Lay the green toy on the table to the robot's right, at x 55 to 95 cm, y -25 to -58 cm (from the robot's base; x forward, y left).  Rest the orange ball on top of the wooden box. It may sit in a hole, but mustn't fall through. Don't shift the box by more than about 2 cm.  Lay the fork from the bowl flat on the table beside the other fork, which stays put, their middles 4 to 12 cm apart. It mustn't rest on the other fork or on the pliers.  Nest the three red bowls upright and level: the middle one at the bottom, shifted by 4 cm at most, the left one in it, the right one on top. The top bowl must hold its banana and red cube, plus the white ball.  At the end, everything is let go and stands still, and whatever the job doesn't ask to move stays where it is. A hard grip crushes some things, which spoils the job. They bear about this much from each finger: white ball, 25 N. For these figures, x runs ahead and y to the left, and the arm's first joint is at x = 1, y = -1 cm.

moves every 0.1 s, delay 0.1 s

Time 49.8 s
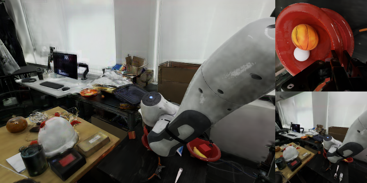C523 R521627395516589543470546417013e562497294

R496530502
R496532502
R496531502
R496525501
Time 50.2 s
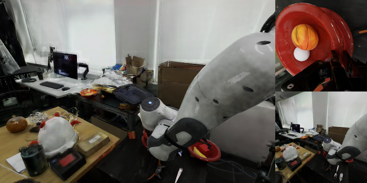C523 R521633396517589543471546416013e562501295

R496520500
R497512498
R499507497
R499504496
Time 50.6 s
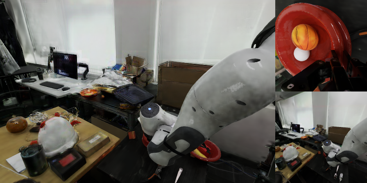C523 R521638396517588544471547416013e561506296

R500503496
R500503496500502501522
R500502496500502501522
R500502496500502501521
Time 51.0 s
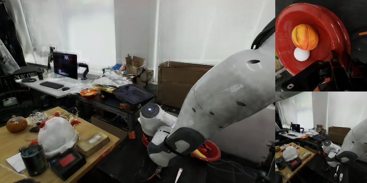C523 R521638396517588544471547417018e561506296

R500502496500502501512
R499495493
R498488490
R500476492497499501500
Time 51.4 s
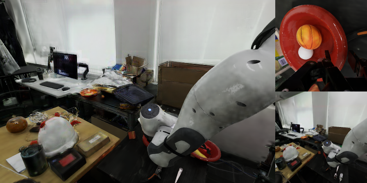C523 R520638395516588544469547417035e561505296

R503464494495499502500
R515460511487497505500
R526460527479496507500
R532466536474495508538
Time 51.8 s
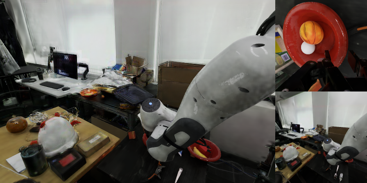C523 R520633396514590540469543415035e563500300

R531468541473495510538
R522471529478495509534
R513477513483495507525
R502486493489496504515
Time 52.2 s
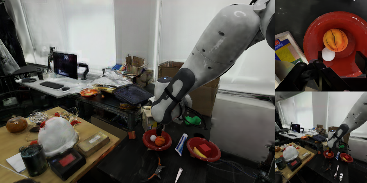C523 R531625414503598520468520407068e571485324

R496494482492496501505
R495499479495497500500e504491500
R498500482496497499500
R502498487497498499500
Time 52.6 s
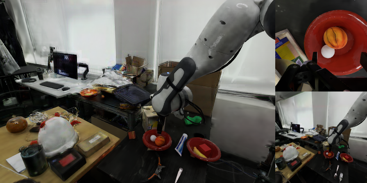C523 R530624412501599516469515406074e574482328

R504496492497498499500
R505495494497498499500
R505495494498498499500
R504496496
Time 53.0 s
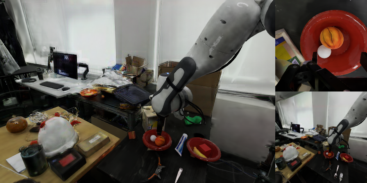C523 R529624410501599514471514405074e574481328

R503498497
R502500498
hold
hold
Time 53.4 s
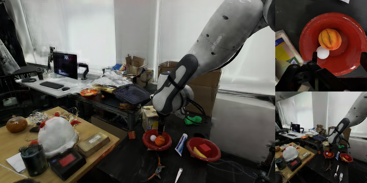C523 R530623409501599513471513405074e575480329

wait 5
R499507505
R500514509500501500500
R500529514
R500544518
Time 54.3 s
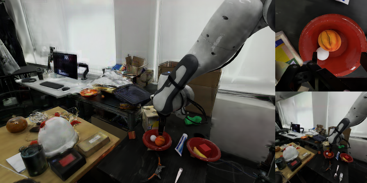C523 R531624409501599513471512405074e575481330

R498555519
R495561519
R493555517
R490546516503500501500
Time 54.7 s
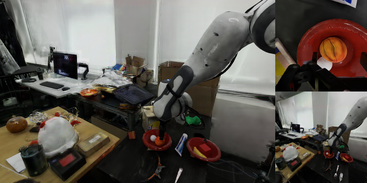C523 R533636411503599510470510405074e574489334

R489536514504500502500
R489528512504501502500
R491520509503501502500
R493514506503502502500
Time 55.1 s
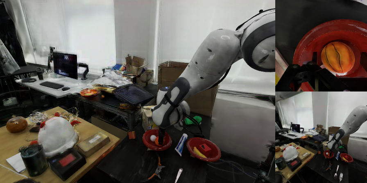C523 R533645413503599511472511405074e573498337

R494510505503502502500
R495508505503502502500
R495507505503502502500
R495507505503502502500
R495508505503502502460
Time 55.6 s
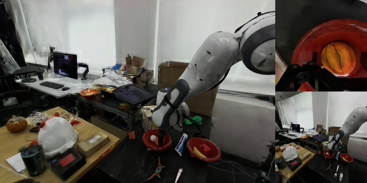C523 R533646413503599511472511405074e573499337

R495508504503502502460
R496507504502502502460
R497506503501501501460
R498506501501501501460
